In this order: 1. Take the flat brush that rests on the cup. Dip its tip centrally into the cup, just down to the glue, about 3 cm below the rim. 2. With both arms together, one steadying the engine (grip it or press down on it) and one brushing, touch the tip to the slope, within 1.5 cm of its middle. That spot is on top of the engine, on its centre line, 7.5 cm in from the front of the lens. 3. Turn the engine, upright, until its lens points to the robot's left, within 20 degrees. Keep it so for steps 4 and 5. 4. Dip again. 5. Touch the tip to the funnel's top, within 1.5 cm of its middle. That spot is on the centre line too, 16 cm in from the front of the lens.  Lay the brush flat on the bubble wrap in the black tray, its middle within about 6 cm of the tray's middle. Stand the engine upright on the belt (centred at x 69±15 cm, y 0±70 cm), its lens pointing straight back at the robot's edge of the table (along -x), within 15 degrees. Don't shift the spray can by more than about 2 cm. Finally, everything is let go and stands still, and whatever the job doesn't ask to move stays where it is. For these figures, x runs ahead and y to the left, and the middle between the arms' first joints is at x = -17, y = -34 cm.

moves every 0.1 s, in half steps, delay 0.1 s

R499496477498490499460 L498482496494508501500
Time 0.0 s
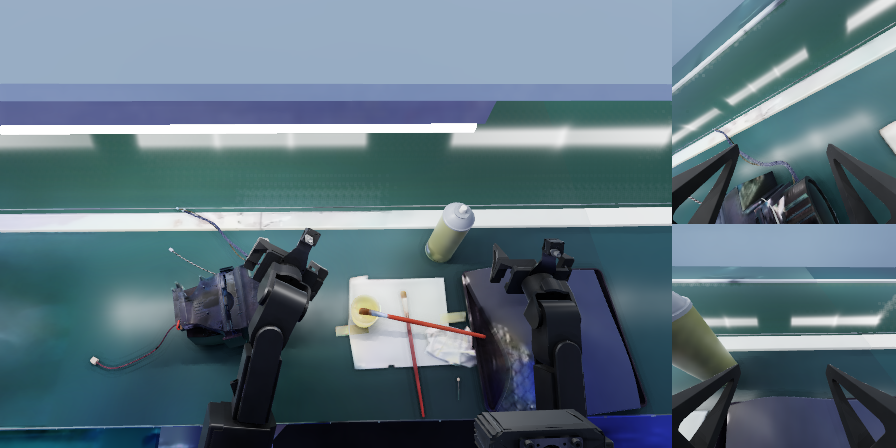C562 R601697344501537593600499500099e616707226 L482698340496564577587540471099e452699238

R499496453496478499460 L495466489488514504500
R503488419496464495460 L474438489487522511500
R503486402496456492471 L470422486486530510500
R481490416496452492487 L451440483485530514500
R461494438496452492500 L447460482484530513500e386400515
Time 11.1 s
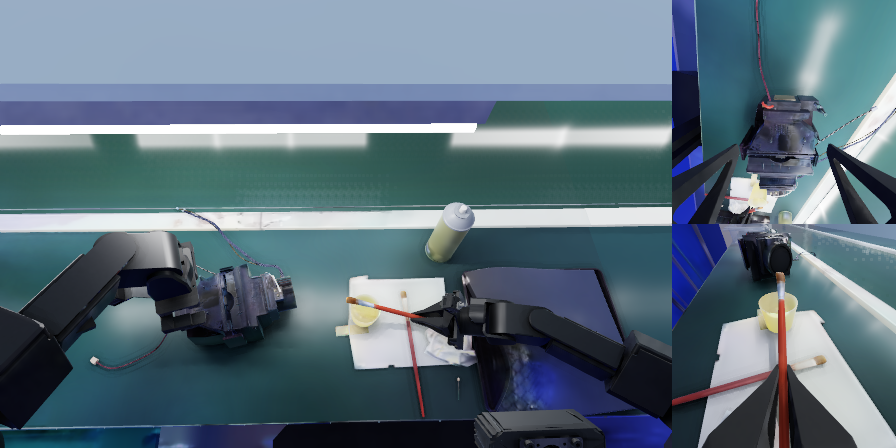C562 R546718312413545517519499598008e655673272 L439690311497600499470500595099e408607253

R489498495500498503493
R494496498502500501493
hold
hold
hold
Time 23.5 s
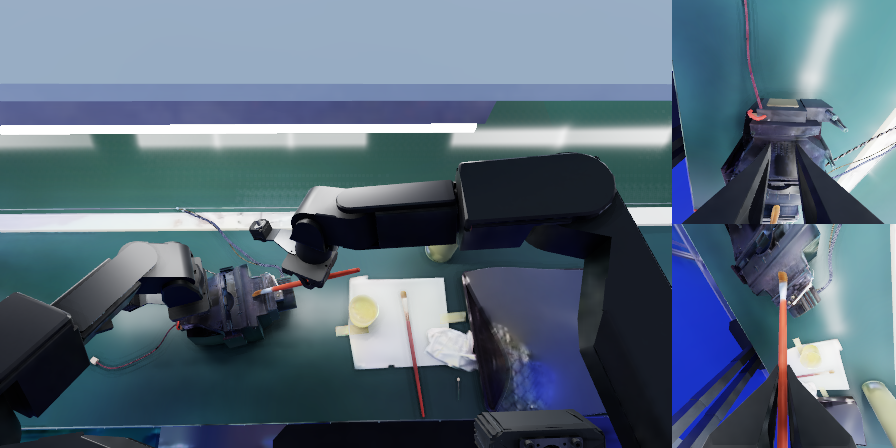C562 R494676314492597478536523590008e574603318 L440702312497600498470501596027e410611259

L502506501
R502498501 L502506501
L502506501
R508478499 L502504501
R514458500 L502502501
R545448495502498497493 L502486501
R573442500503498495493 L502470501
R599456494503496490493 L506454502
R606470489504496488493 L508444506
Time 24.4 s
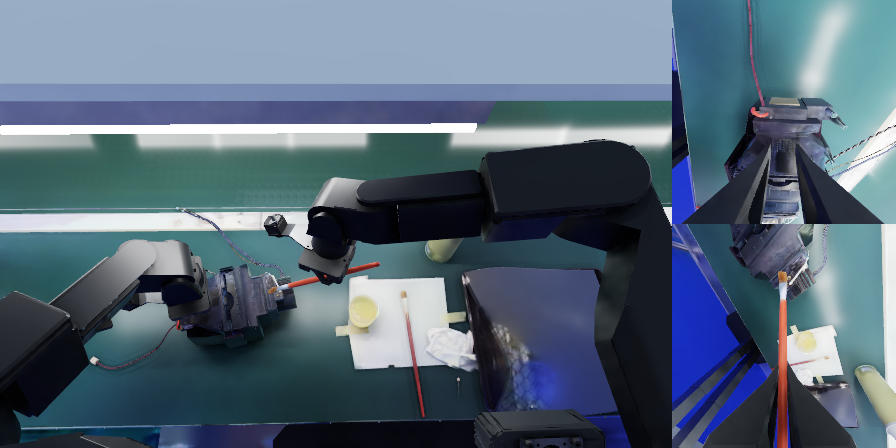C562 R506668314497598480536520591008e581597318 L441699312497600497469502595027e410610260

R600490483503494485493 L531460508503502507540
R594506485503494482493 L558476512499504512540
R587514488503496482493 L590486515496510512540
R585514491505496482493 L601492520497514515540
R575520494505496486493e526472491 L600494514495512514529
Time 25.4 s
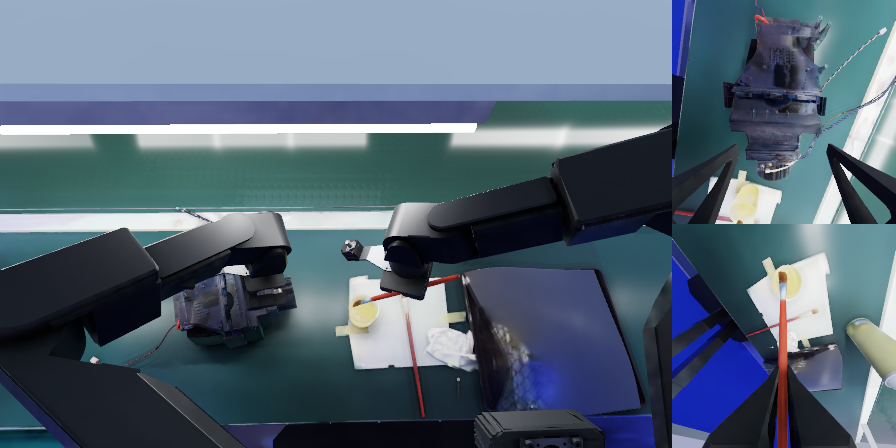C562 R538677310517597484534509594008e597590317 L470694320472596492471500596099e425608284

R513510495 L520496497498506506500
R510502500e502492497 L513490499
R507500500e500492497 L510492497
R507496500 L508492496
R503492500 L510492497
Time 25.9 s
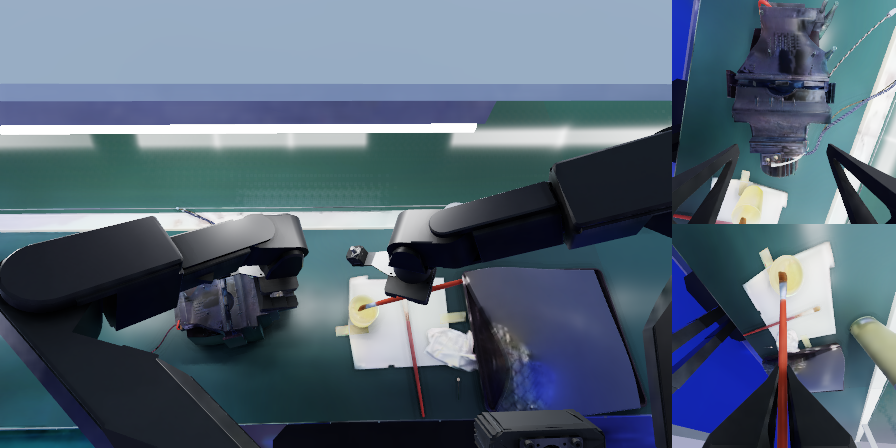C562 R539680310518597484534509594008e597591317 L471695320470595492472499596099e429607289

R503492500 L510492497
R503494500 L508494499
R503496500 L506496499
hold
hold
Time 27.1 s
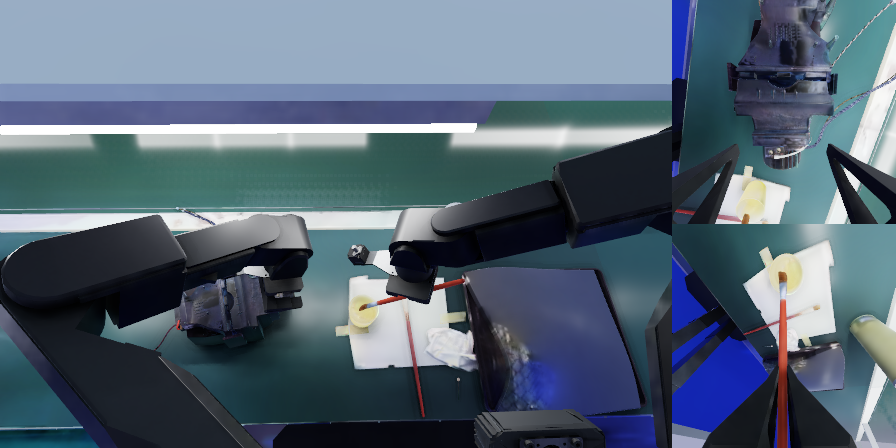C562 R540679310518597484534509594008e598590317 L475696319471596493475500597099e431608291

L485574494492496521500
L484574498492498521500
L484570498494498515500
L481554499496496512500
L482542497497496508500
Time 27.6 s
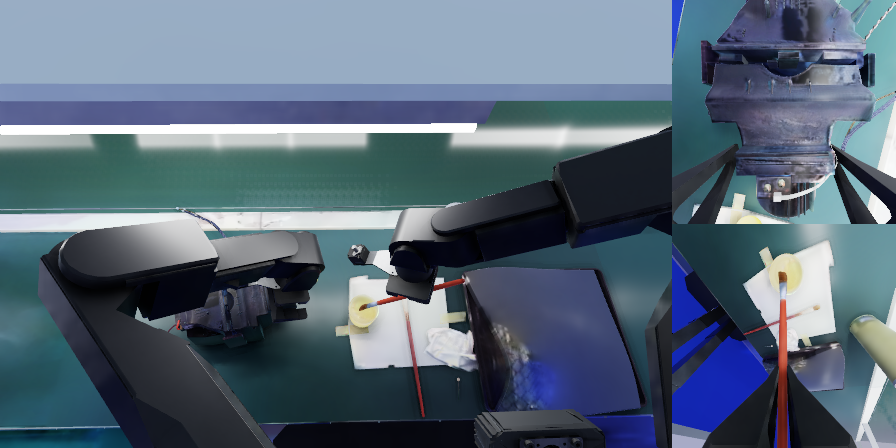C562 R540679310518597484534509594008e598590317 L474710318460591489474501597099e437615297

L486526502
L486518500
L487516501499498504460
L488516499498498503460
L488516499499498502460
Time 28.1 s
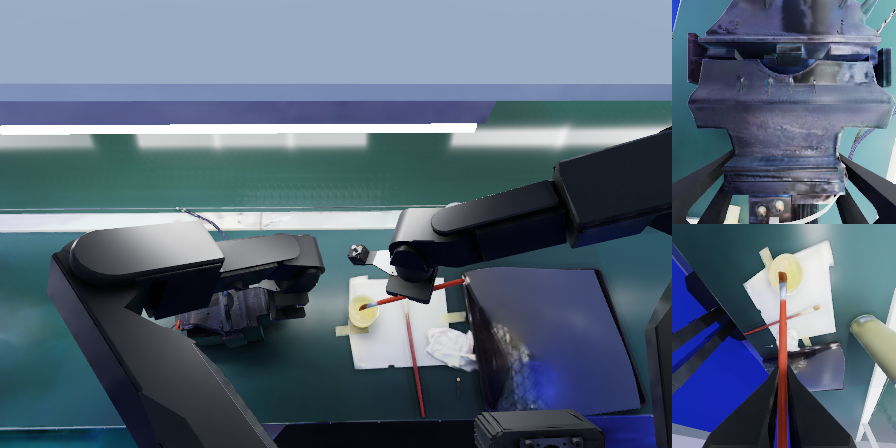C562 R540679310518597484534509594008e598590317 L473711319459591489474500597073e438617298

L488514499499496502460
L490514497499496502460
L490514497499498502460
L490514497
L488514499
L488514499
L488514499
L488514499
L488514499
L488514499
L490514497
L488514499499496502524
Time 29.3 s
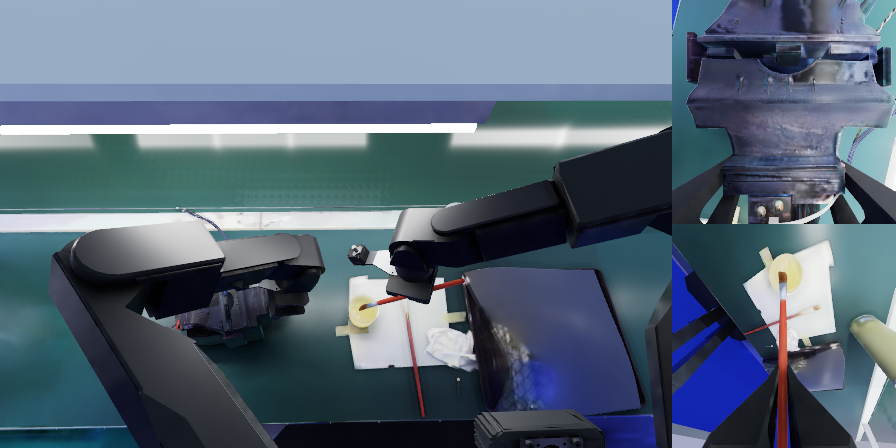C562 R540679310518597484534509594008e598590317 L473711319459591489474500597073e438617298

L488514499499496502524
L490514497499498502522
L491510499499498502505
L493506500
L494504498
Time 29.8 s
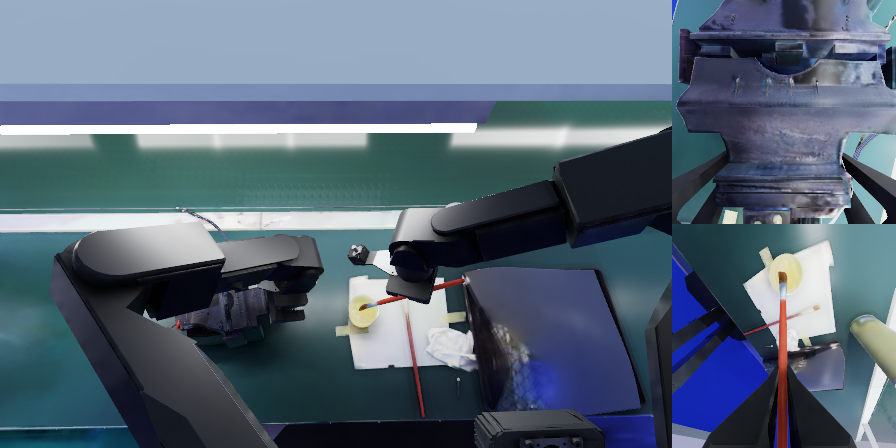C562 R540679310518597484534509594008e598590317 L472713319459590488473501596095e438618299

L497502498
hold
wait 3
L500500500500500500460
L500500500500500500460
L500500500500500500460
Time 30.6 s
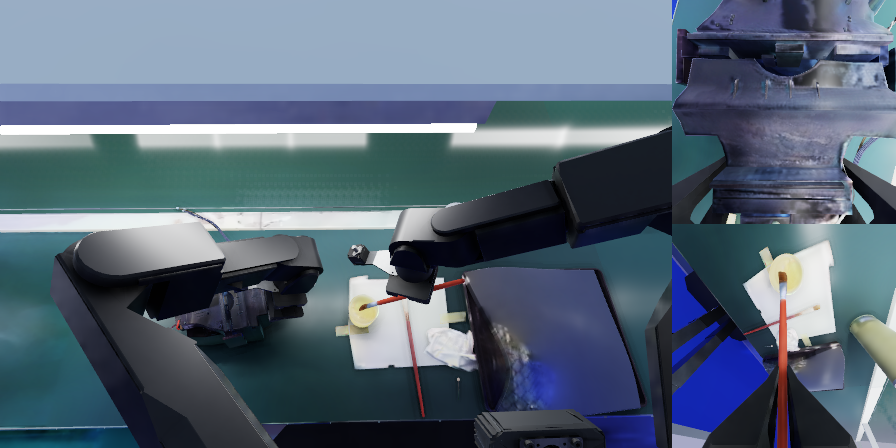C562 R540679310518597484534509594008e598590317 L472713319459590488473501596077e438618299

L500500500500500500460
L500500500500500500460
L500500500500500500460
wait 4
L499490502499496502490
L499478502499492502490
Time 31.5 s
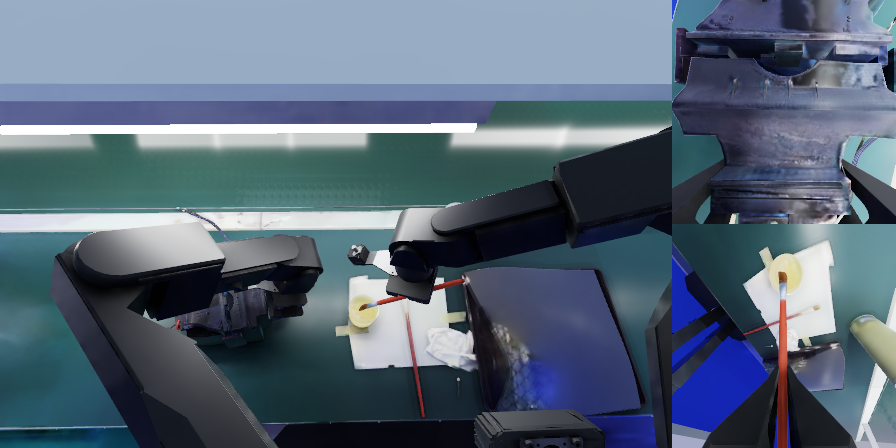C562 R540679310518597484534509594008e598590317 L472713319458590488473501596077e438618298

L495462504499470502490
L491448506500454503490
L484438513503444502490
L482432514505436503490
L476432513505434503490e477450477
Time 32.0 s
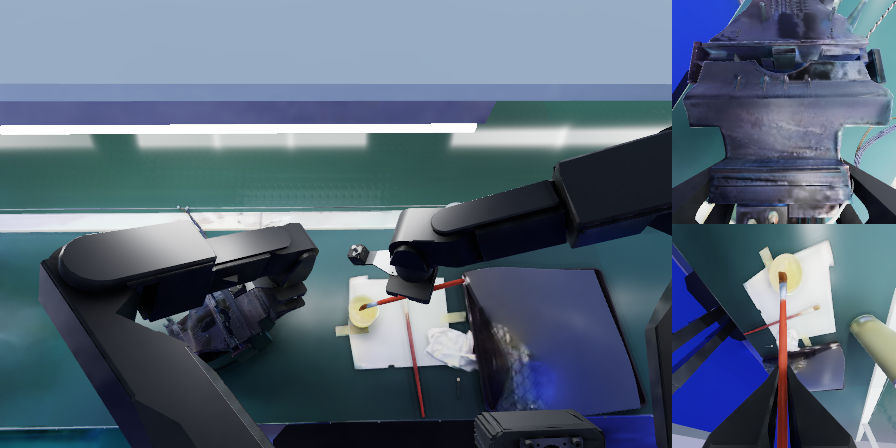C562 R540679310518597484534509594008e598590317 L470706315464587467436503577077e435615295

L474430509504436501490e478444472
L463424508504438505490
L461428492500436503490
L461430492502436501490
L463426496504438501490
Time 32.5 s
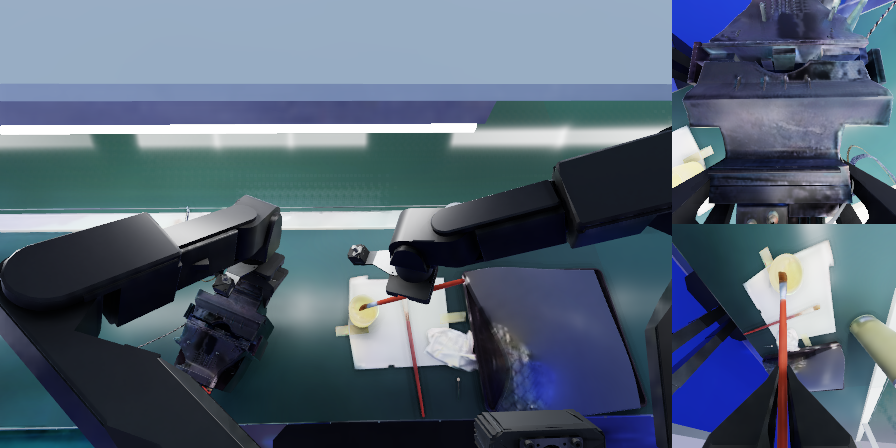C562 R540679310518597484534509594008e598590317 L462692314488586451404501527077e428606287

L462434502504438501490
L460440504503438500490
L461450517503436500490
L456454530506434499490
L457470548506432499490
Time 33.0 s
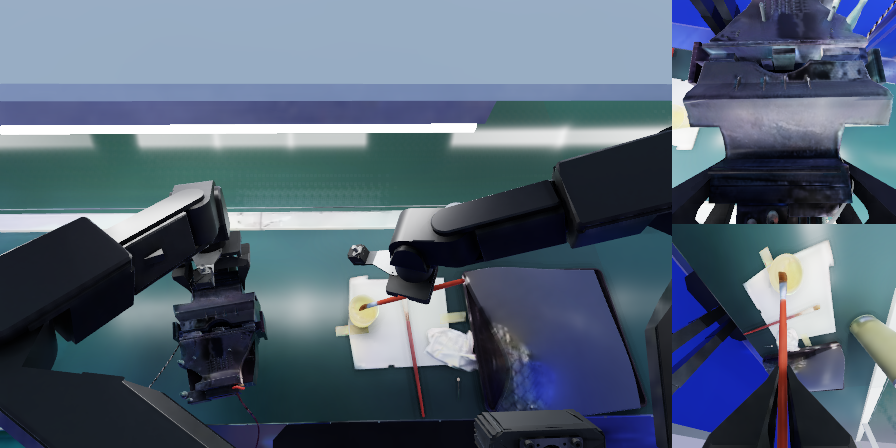C562 R540679310518597484534509594008e598590317 L453682313514585450405498470077e421601278

L461478563507432497490
L462492571507432497490
L463504567504434498490e507510515
L468522570503434500490e513520526
L472532578503436502490
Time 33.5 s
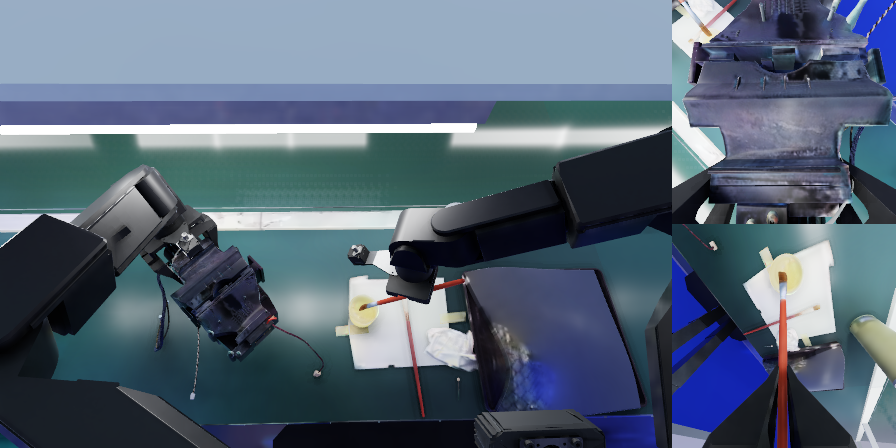C562 R540679310518597484534509594008e598590317 L442684327538587469439499421077e420605278

L484548567504436498490
L485552556504438498490
L490554535506442499490
L498558523506446502490
L507552507505460496490
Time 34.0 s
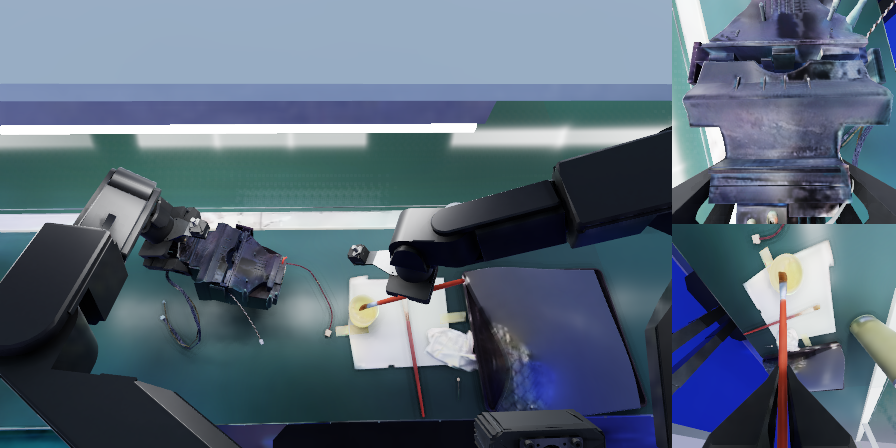C562 R540679310518597484534509594008e598590317 L440704336544590494489498401077e420619279

L496546499504466498490
L490532500504476501490e488518482
L494522508506490502490e498504496
L493518503
L498512506
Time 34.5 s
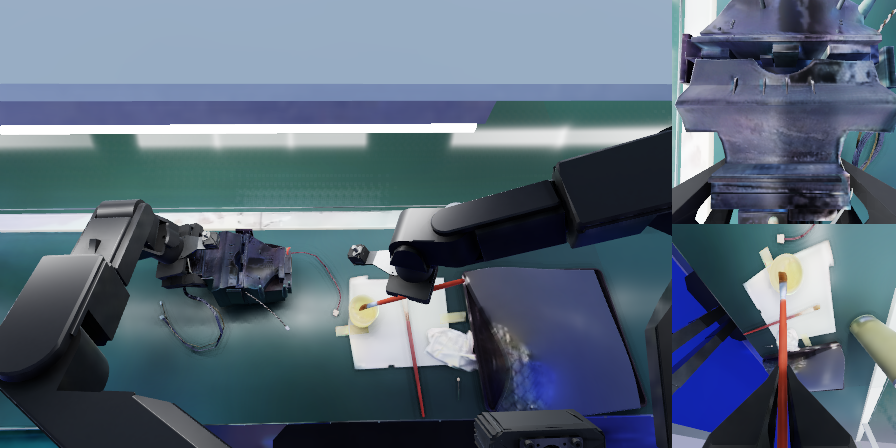C562 R540679310518597484534509594008e598590317 L440712335544590501503500400077e418627276

L497510505
L498508506
L501504506
L501504506
L501504506
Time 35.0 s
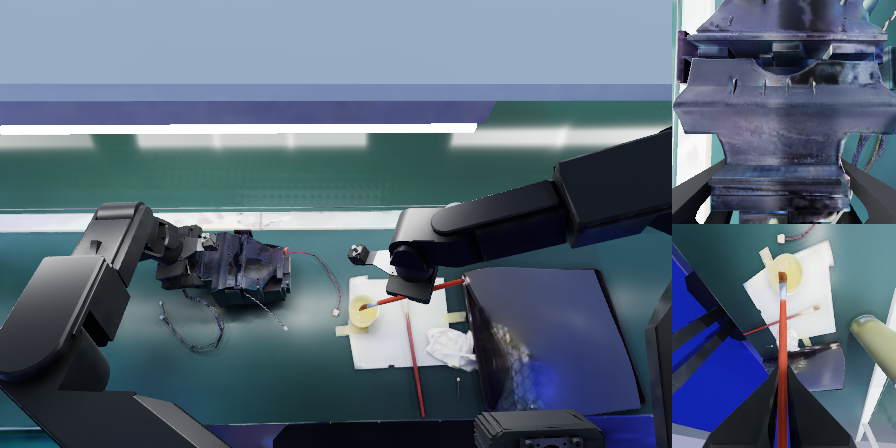C562 R540679310517597484534509594008e598590317 L439713335545589501503500400077e418628276

L501504506
L501504506
L501504506
L501504506
L501504506
R500506500 L501504506
R500510500 L501504506
R500516500 L501504506
R503520500 L501504506
R501520498 L501504506
R500520500 L501504506
R499520502 L501504506
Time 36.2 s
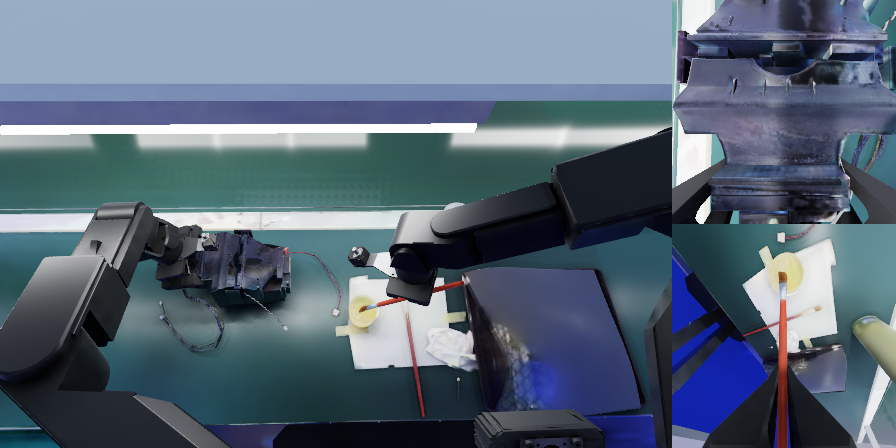C562 R540681309517597484534509593008e597591317 L439713335545589501503500400077e418628276

R499518502 L501504506
R498520499 L501504506
R497520500 L501504506
R497520500 L501504506
R497520500 L501504506
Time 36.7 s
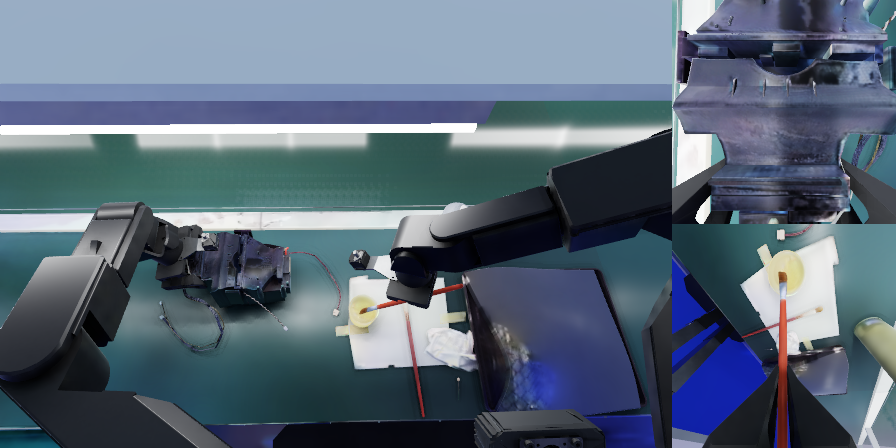C562 R540684309517597483534510593008e597593318 L439713335545589501503500400077e418628276

R496522502 L501504506
R496520502 L501504506
R495520504 L501504506
R494520505 L501504506
R494520505 L501504506
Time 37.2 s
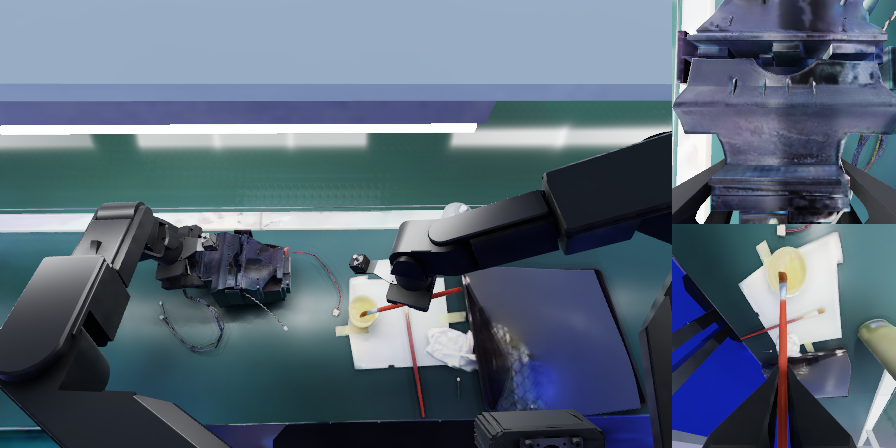C562 R541687309517597483534510593008e597595318 L439713335545589501503500400077e418628276

R495520504e495526507 L501504506
R494522505e495528507 L501504506
R492520501 L501504506
R500500500 L501504506
R500500500 L501504506
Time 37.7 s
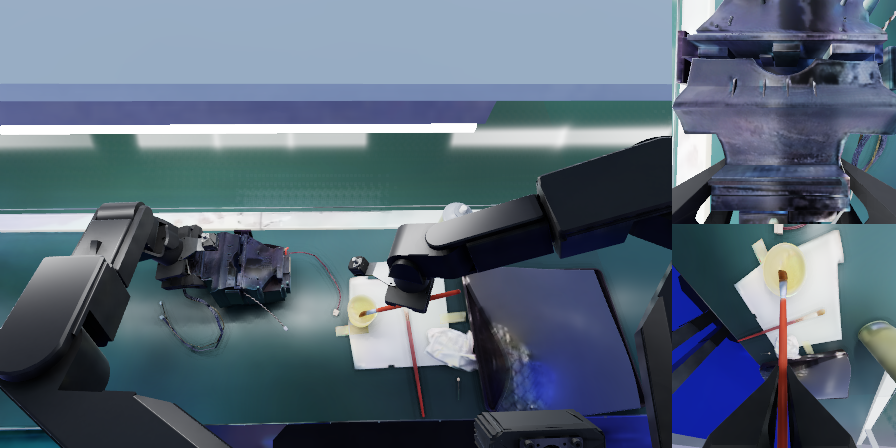C562 R541689309518597484534509594008e597597319 L439713335545589501503500400077e418628276

L501504506
L501504506
R499484502 L501504506
R499468502 L501504506
R493442503 L501504506
R490422503 L501504506
R461424514505500511493 L501504506
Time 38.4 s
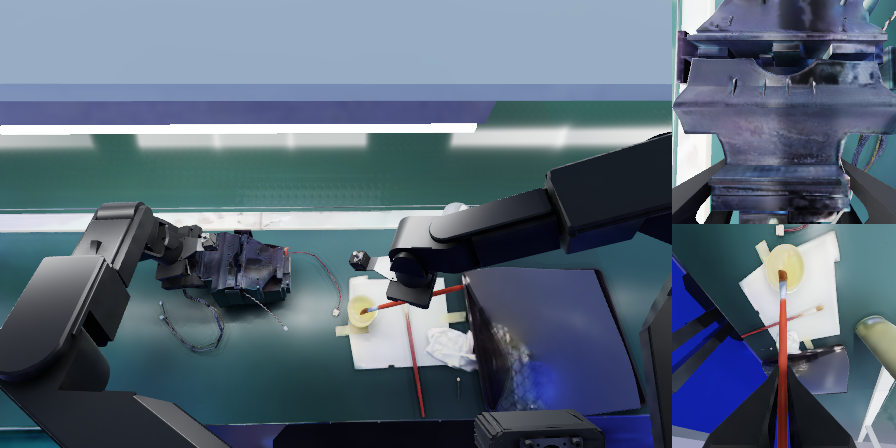C562 R540680309518597484535509593008e598594318 L439713335545589501503500400077e418628276

R437438524506504519493 L501504506
R414456532505506523493 L501504506
R401464543509508526493 L501504506
R390486542509510526493 L501504506
R388506541508510527493 L501504506
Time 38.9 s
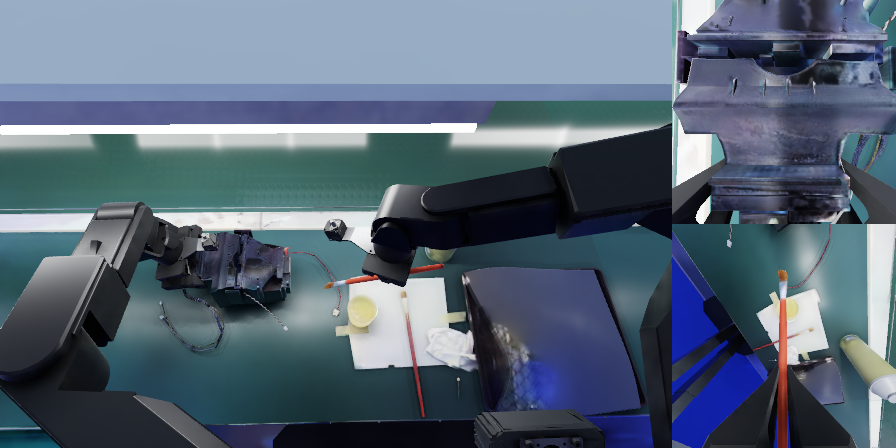C562 R521668316498599490536510593008e594591317 L439713335545589501503500400077e418628276

R392528539504508525493 L501504506
R397534538505508521493 L501504506
R412532538504506512493 L501504506
R425530533501504508493e447558506 L501504506
R448524529501506506493e463552503 L501504506
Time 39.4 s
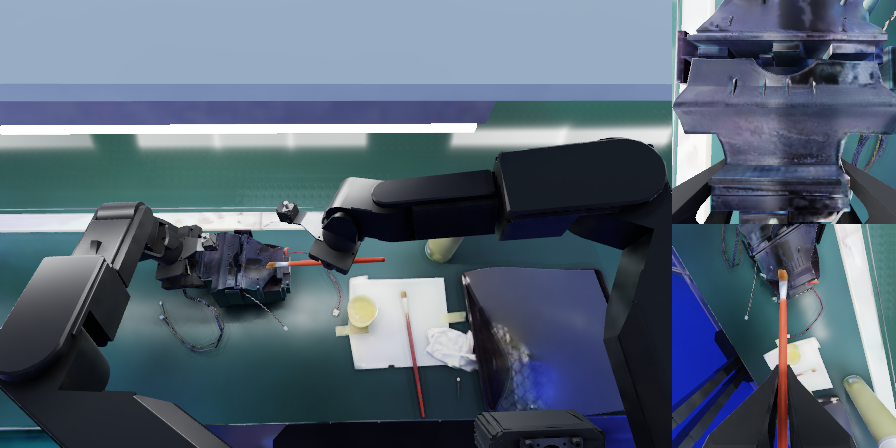C562 R499675324483598494538512592008e582599318 L439713335545589501503500400077e418628276

R461522517497506505493 L501504506
R477510511 L501504506
R485502507 L501504506
R492498504 L501504506
R494498505 L501504506
